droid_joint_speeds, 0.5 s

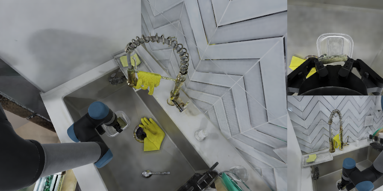R joints -190 -40 113 -171 -90 -178, 587 31 -166, 14 -3 -99, 20 98 0, 60. Camera 487 -257 727, 35 28 -89, 64 -77 0

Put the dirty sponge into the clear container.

[0.00, -0.06, 0.02, 0.04, 0.01, 0.00, 0.11]
